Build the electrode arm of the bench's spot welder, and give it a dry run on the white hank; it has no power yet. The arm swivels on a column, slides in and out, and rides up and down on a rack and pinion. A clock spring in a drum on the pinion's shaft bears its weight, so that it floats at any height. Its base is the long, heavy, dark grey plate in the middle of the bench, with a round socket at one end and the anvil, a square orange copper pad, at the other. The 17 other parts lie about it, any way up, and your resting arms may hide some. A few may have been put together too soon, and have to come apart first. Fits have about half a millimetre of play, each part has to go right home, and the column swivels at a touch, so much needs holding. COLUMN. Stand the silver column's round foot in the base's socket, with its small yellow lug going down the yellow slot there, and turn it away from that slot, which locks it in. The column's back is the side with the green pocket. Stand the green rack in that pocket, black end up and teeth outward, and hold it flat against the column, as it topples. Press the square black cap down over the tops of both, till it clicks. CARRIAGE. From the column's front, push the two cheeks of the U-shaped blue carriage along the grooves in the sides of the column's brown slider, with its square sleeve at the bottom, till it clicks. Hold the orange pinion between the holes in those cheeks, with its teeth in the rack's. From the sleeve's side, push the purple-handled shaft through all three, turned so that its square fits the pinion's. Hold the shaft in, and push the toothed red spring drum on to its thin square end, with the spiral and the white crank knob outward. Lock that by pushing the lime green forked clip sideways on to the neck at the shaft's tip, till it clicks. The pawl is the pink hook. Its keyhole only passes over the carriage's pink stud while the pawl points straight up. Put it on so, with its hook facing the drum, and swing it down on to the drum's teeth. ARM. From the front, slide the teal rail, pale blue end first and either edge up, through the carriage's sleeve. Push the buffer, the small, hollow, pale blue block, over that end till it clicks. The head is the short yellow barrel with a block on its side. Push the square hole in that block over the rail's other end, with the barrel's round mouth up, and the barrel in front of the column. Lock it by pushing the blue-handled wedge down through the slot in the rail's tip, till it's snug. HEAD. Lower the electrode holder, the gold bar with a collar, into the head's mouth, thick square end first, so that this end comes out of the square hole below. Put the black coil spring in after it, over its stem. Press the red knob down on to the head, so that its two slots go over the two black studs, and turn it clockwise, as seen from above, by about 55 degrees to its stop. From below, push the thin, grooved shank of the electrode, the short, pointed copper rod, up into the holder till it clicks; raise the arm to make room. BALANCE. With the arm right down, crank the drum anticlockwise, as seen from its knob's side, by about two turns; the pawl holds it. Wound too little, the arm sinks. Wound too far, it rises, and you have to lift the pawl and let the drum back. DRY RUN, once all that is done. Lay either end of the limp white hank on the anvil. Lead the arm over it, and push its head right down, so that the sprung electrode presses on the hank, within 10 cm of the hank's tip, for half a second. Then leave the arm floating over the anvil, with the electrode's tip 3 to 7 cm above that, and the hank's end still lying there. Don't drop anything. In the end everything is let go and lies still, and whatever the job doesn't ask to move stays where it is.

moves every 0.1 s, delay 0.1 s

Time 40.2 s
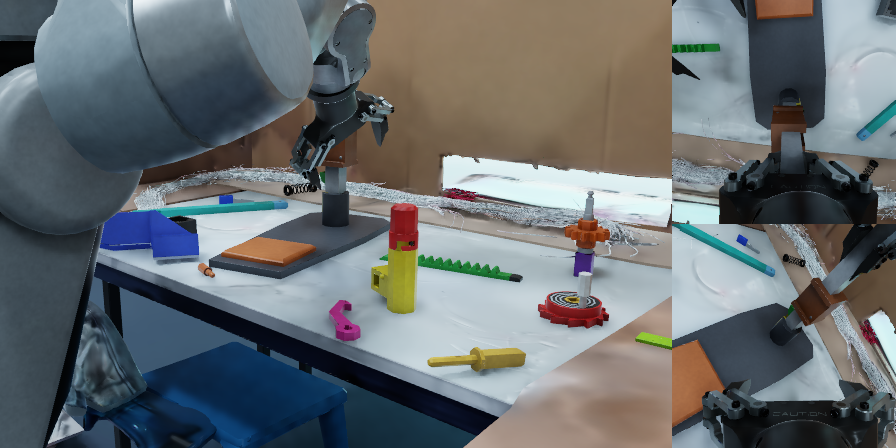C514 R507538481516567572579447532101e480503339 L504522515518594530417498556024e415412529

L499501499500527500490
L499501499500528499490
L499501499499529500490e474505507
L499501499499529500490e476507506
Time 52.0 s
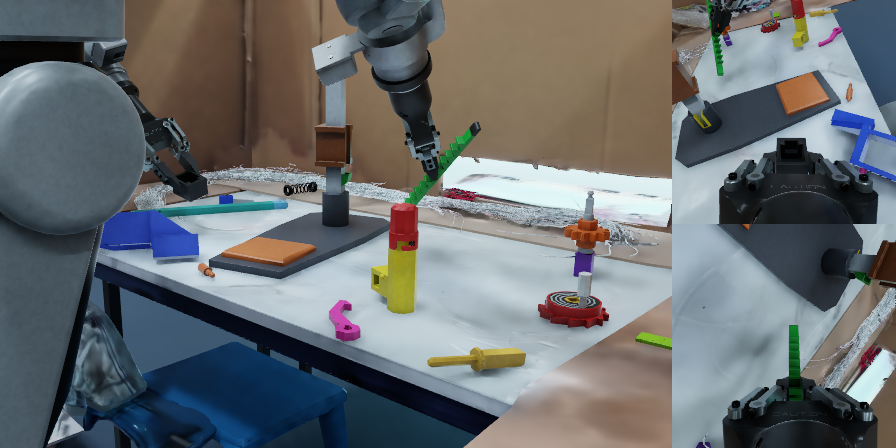C514 R533539482533570563482439577014e542454357 L452550504566567466434531432034e331444513

R487483511514472470490 L524439493536499485490
R488484512513469472490e493501478 L523441492536499483490
R494487511511468473490e493500479 L519447493535498482490
R495490512510468474490 L519449493533499481490
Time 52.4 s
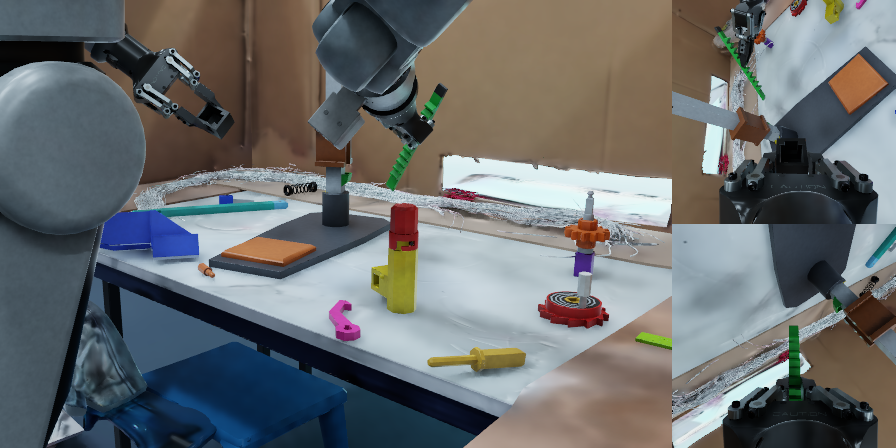C514 R525530488518536592422449535014e541453352 L464522507583555511451581467034e324433508

R496491515508466475490 L517453496533499481490
R497493517505464476490 L518454498533499480490
R500491519503464477490 L517457498532499480490
R500491519501464478490e508497526 L516459502533499480490e506544495
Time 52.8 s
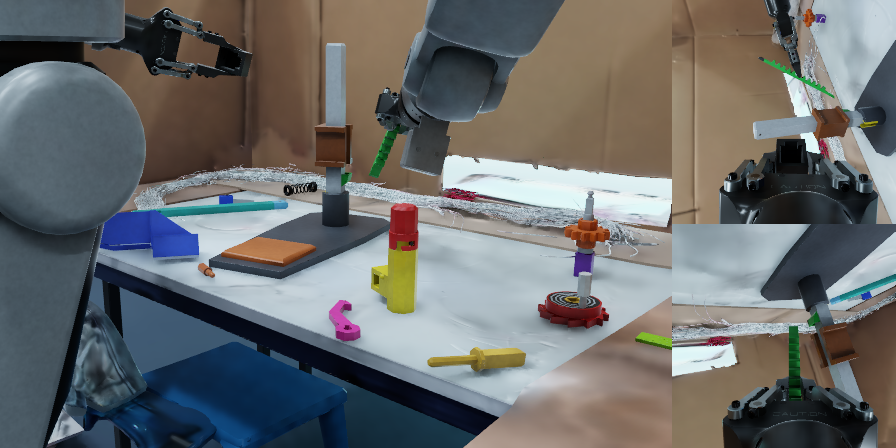C514 R520527493481527594404475488014e542451353 L470502507593521530475597508034e326440508

R500490519499463479490e509497536 L516462504534500480490e494558474
R501489521497464480490 L518461510536499480490
R502488522494465481490 L524472516538500481490
R501489520492465481490 L531485517537501483490
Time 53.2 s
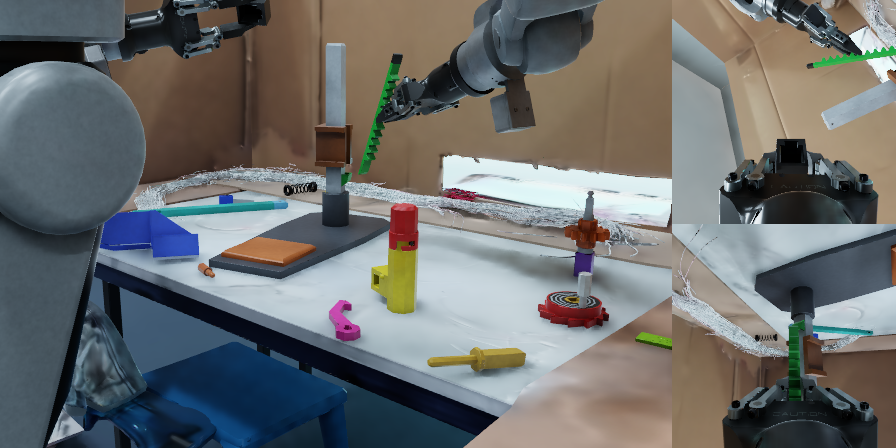C514 R516524500439544566427500432014e546447374 L480482505593471524508578562034e330466500

R501490520490468482490 L539500517539502486490e542566483
R500491519489470483490 L545508517540503488490e555565485
R496492517491478487490 L545513522537503491490
R494494515494486491490 L544512522536504494490
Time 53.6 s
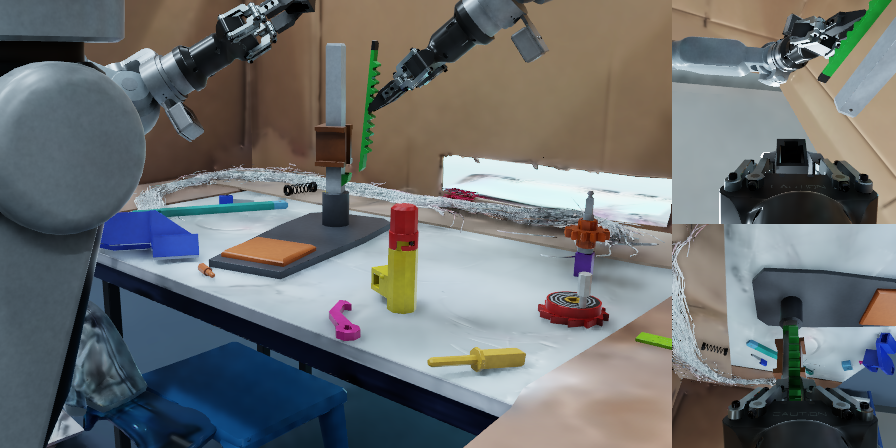C514 R514520507430566528464501407014e545440401 L497481507585447493525528593034e348489495

R495499506496493495490 L533510518527503497490e550520505
R494499505 L523507515517501499490e534516496
L510504510507499500490
L503499508
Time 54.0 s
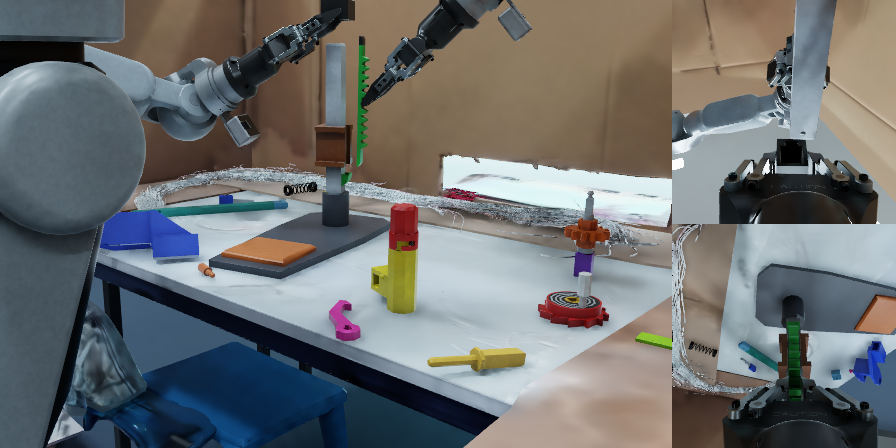C514 R512520509432570522469499405014e542438410 L507484510582449474529499596034e364496497

L500500504
L500499503
L500499503
L500498503
L500498502
L500498501
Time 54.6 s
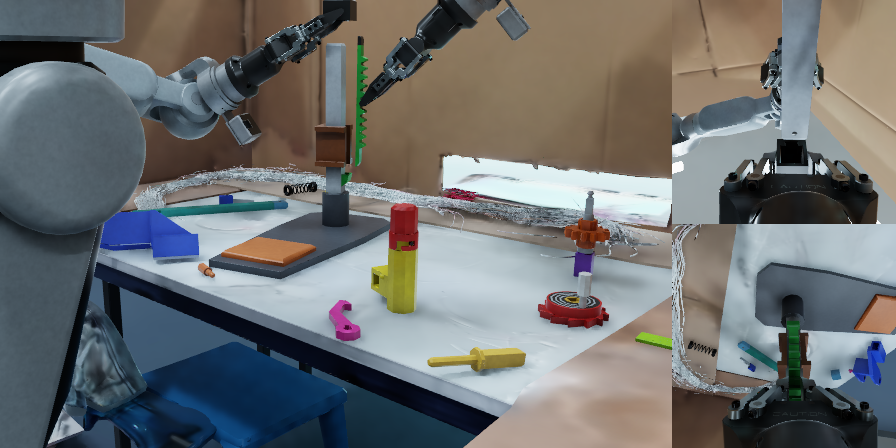C514 R512520509432570521469499405014e542438410 L507484511583450475529500596034e364496497

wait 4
R499501500 L499502500
R497501501501499499490 L498505500501499501490
R493501502 L499505500e501510486
R490500502 L499502499e504514481
R490501502
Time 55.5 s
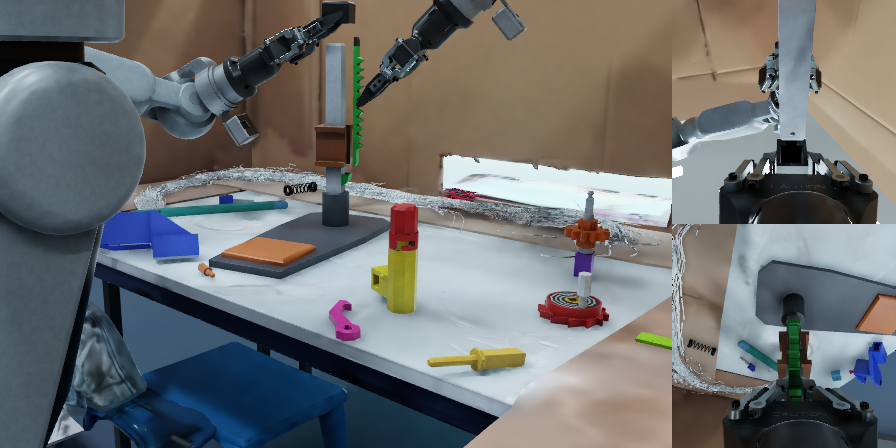C514 R510520510432570522470500405014e542437410 L506485511584451475528499596034e364497495

R491501503
R494502502e499495505 L500501498e506510486
R496504501e499495504 L500502498e507513482
R499504500
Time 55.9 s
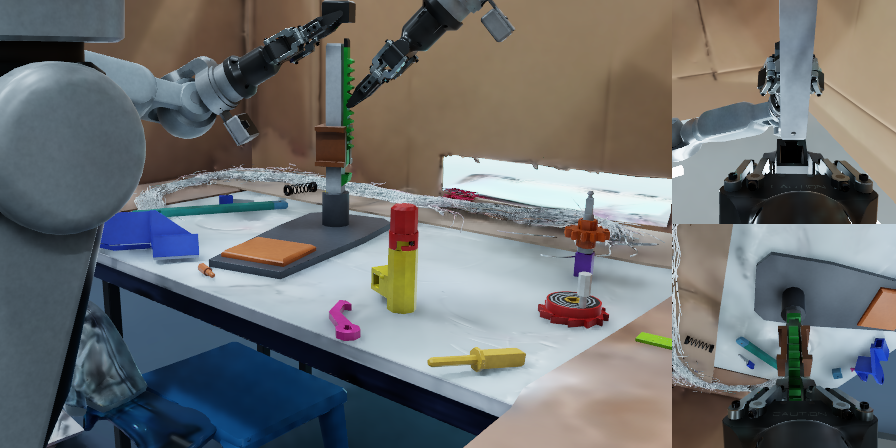C514 R507521511432571521470500405014e542437411 L506485510583450475528499596034e366501490

R498503500
R499502500 Le506508488
Le506508488
hold
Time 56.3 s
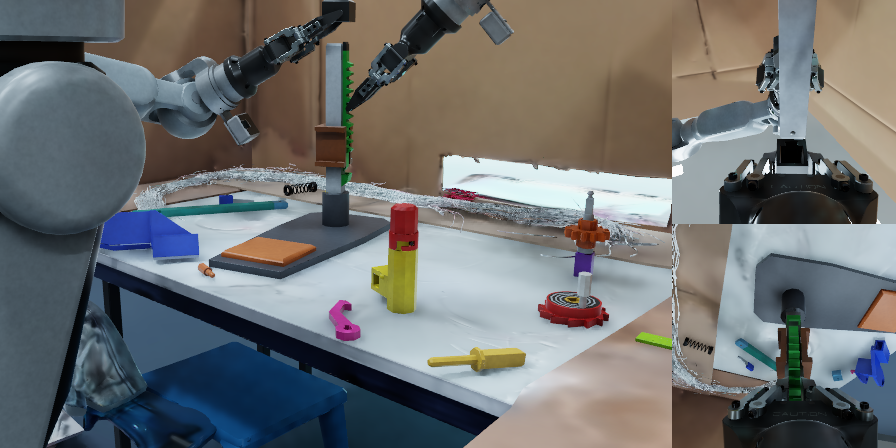C514 R507522511432571521470500405014e542436412 L506485511583451475528499596034e366502487

hold
hold
hold
hold
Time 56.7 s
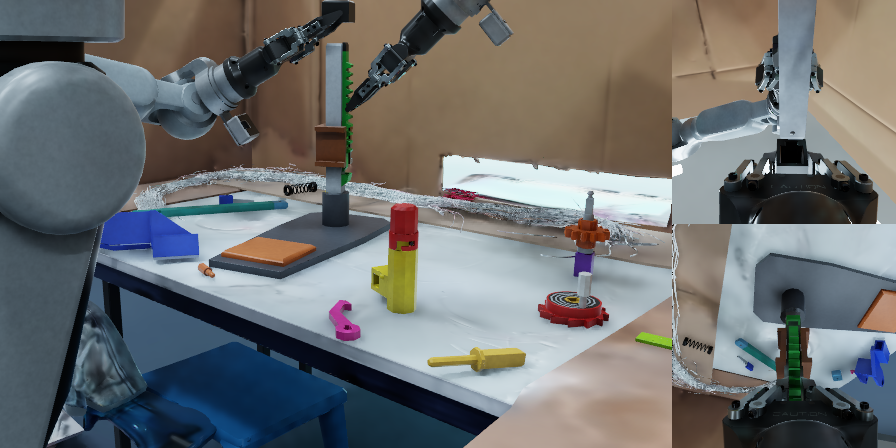C514 R507522511432570521470501404014e542437412 L506485511583451475528499596034e367503486

hold
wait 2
L500501500
R500501500 L500503500
R500502500 L500505500e508507489
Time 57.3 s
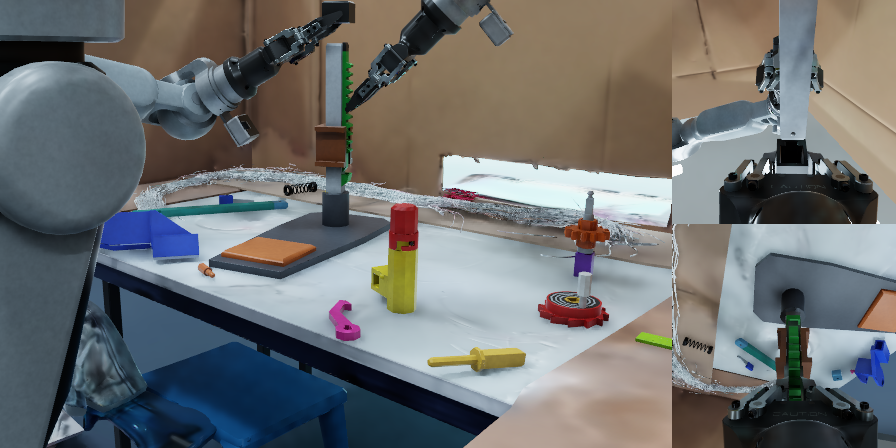C514 R507522511432570521470501405014e542437412 L506486511583451475528499596034e367504485

R500502500 L500505500e509509486
R501502501 L501505501
R501502501 L500505501
R500504501 L500505501
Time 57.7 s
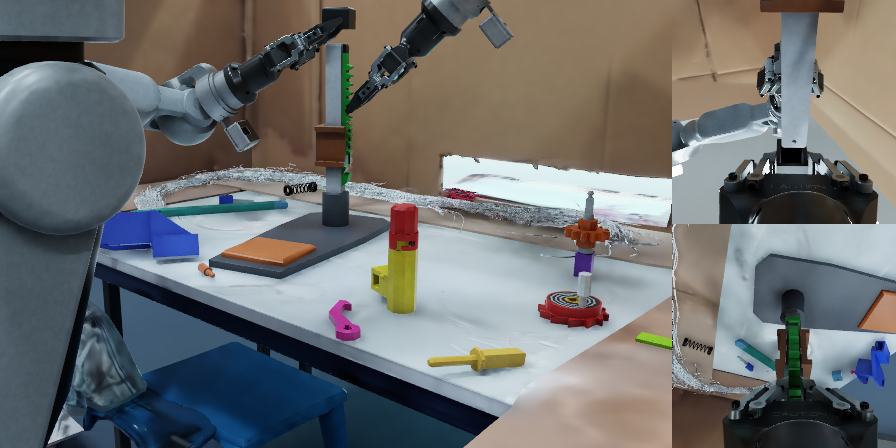C514 R507523511432570522470501405014e542437412 L506488510584451475528499596034e370506481

R499505500 L500505501e509507489
R499506501499500499490 L501504500e511508486
R500506501e498497505 L501503501
R500503501 L500502502
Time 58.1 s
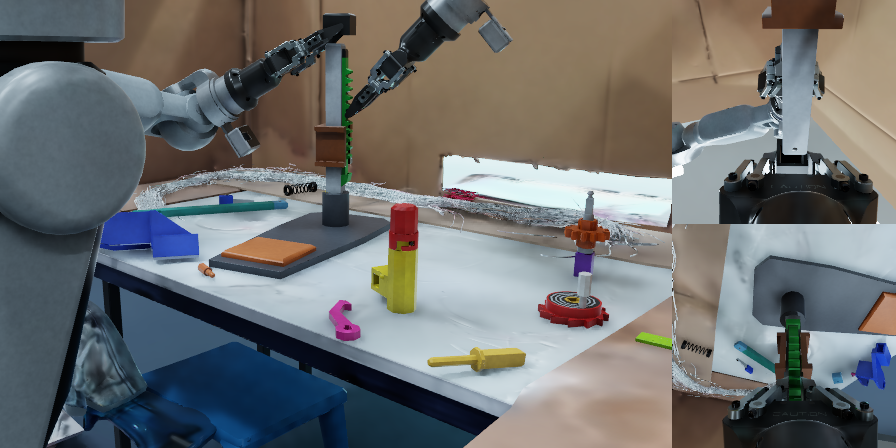C514 R506524511432570521470500405014e542438412 L506490510583451475528499596034e372508479

hold
hold
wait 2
L499500501
L498502502499500499490
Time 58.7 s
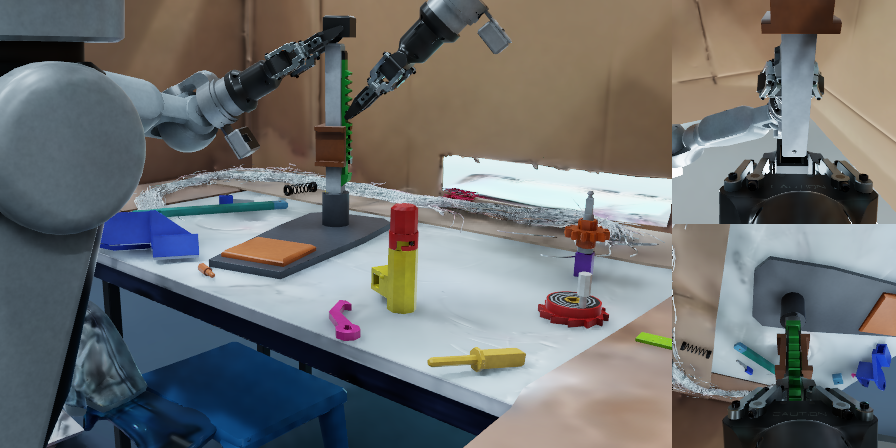C514 R506525511432571521470500405014e541437413 L506490511583451475528499596034e373508478

L498504502
L500506501
L500505501e508504493
L500504501e508504492
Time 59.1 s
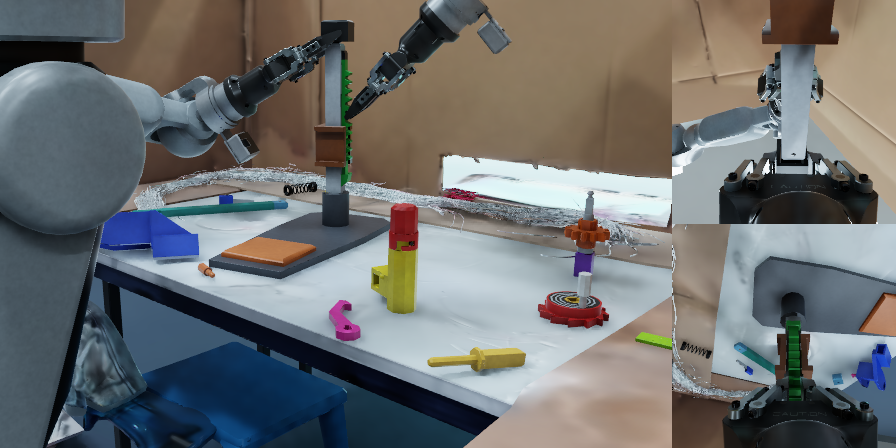C514 R506525511433571521470500405014e541437413 L506492511583450475528499596034e374509477

L500504501
L500505500
L500503499
hold
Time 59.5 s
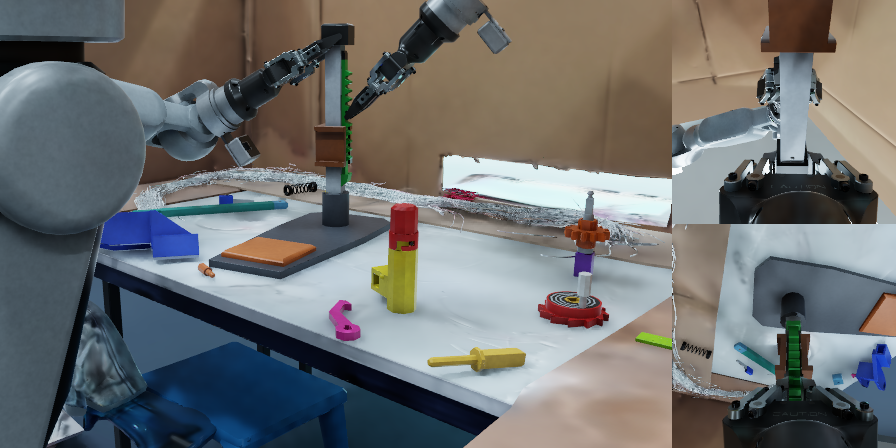C514 R506525511433571521470500405014e541437413 L506493511583450476528500596034e375509476

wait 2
L500504500
L500508500
L500510500
L500510500
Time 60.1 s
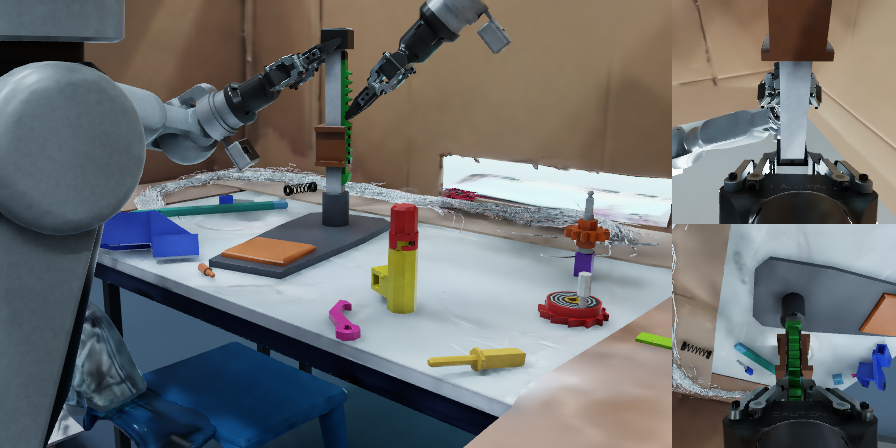C514 R506525511433571521470500405014e541437413 L506495511583450476528499596034e376509476

L501509500
L501508500
L501506500
L501505500
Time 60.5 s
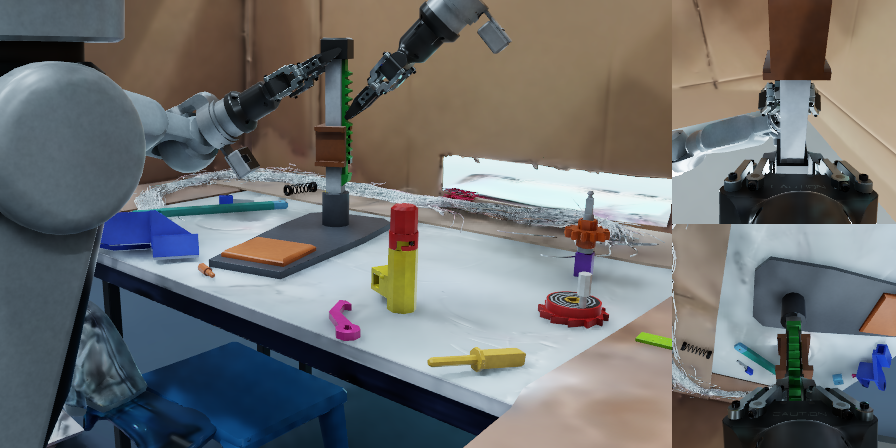C514 R506525511433571521470500405014e541437413 L506498511583450476528499596034e377510476

L500504500
L500504500
L500501500
L500499500
hold
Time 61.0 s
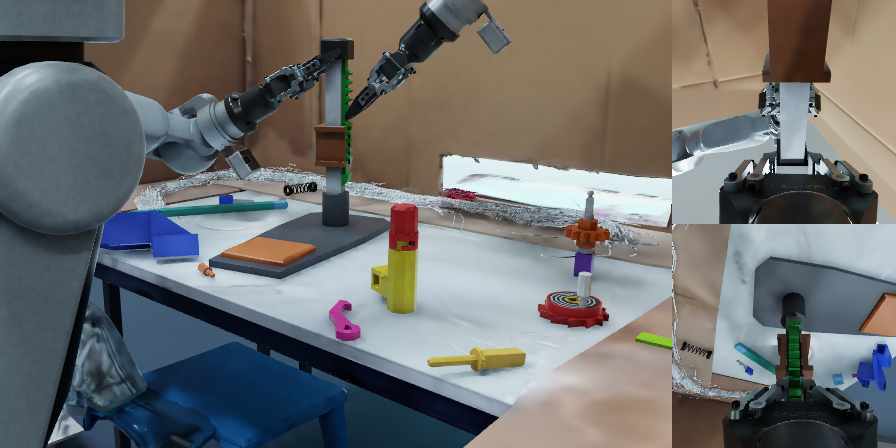C514 R506525511433571521470500405014e541437413 L506498511583450476528499596034e378510476

hold
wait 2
R500500500500499499514 L500500500500500499514
R500500500500499499513 L500500500500500499513
R499500500500500500510 L501500500500500500511
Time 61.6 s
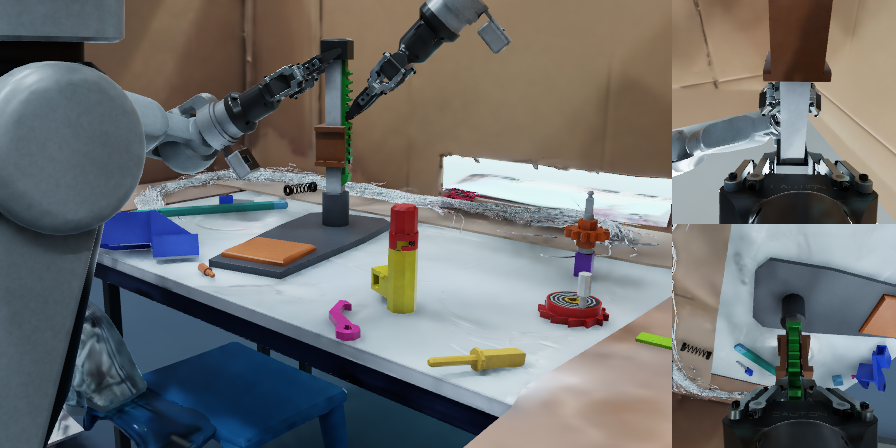C514 R507525511433571521471500404019e541437413 L506498511583450476528499596038e377510476

R499498501
R500498501
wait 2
R503496500 L496500501
R506493499 L491501503
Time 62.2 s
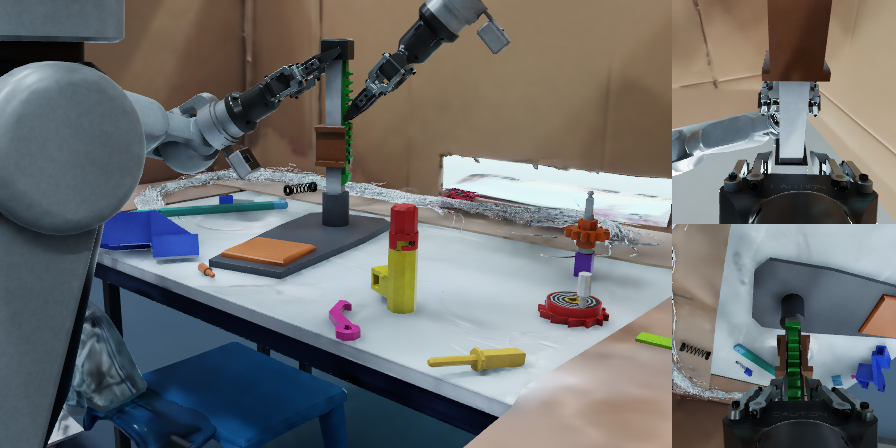C514 R506525511433571520471500404025e541436413 L506498511583450475528499596046e376510476

R511485497 L482502506
R514478496 L476503508
R511464498501500500528 L472508504499501508500
R506454499500500500528 L471512499499502515500
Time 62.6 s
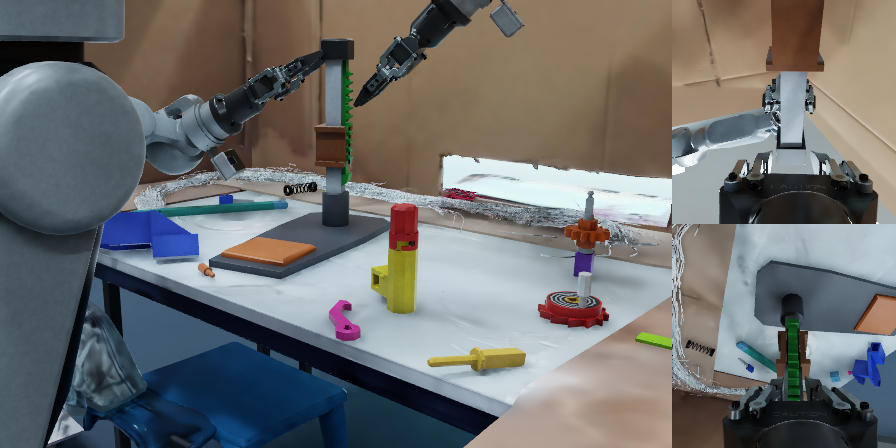C514 R511516509433571521470500404034e543432411 L497501513585453476529502596046e367507476

R502447500500500500519 L470518490499503525483
R500446501500499500505 L472522482499504533483
R500459501 L471522476500505536488
R500472501 L472520475499506537500
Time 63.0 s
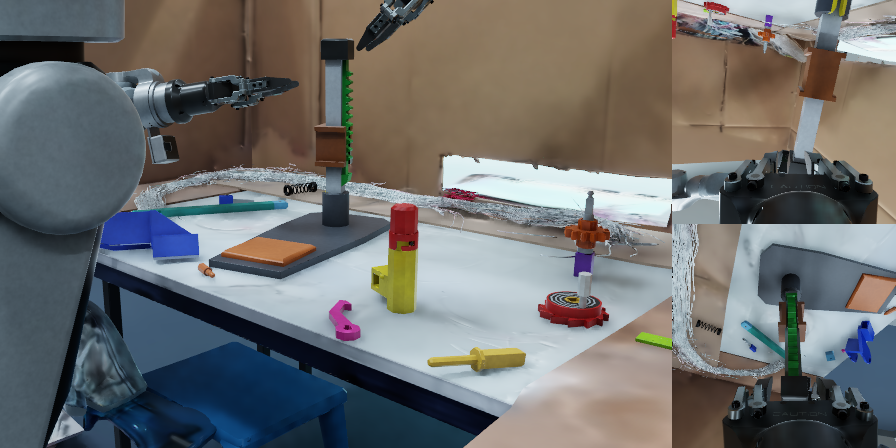C514 R512498509433571520471499404053e544424408 L487512510596489473528517594031e346498479

R500488499 L472522474499506538500
R500496500e499489500 L472523476499506538500
Re499490501 L472523475499506538500
L472524476499506538500
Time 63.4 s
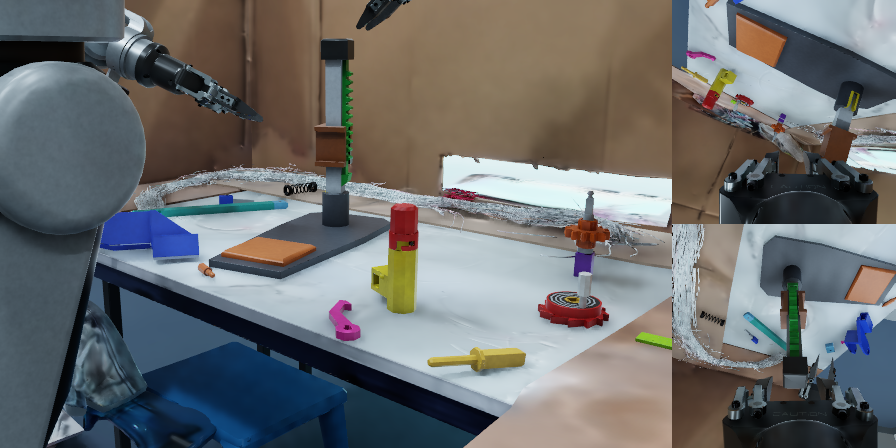C514 R512492509432571520471499404053e544420408 L475526501584543466519535592029e331479490

L472524475498506537500e516440567
L472526476498506538500e539390599
L457539479498505546500e574364604
L442549479498504557500e616350597
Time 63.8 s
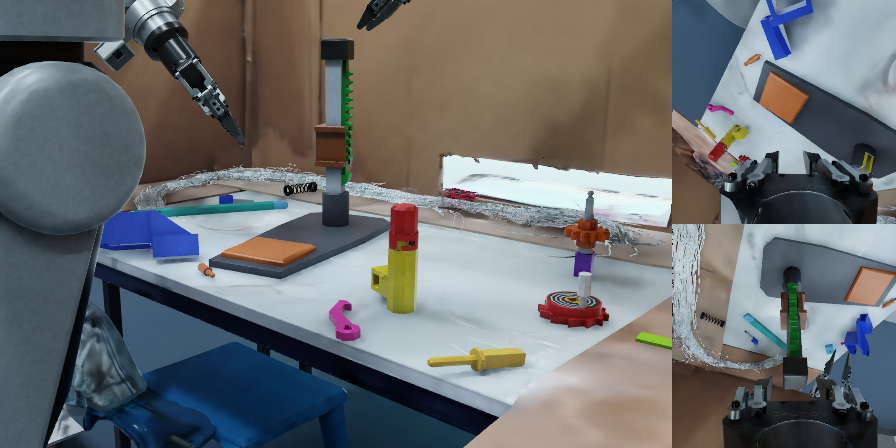C514 R512492509433571520471499404053e543418409 L472532488557570456514545588029e342462512

Re498491501 L424559489501503568500e659332584
Re498490502 L406567502505503578500e700324562
L396568526511502578500e699329539
L391565556519501575500e692336514
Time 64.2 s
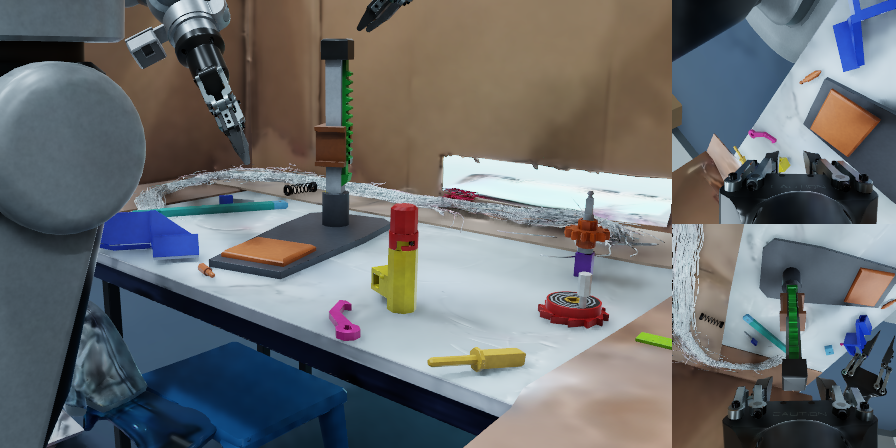C514 R512493509433571520471499404053e543417409 L473536464534571438513562578029e365448528

L399556587526498563500e651355498
L416543605529495548500e607383487
L443525597525494531500e562421484
L476508555514496512500e523467490
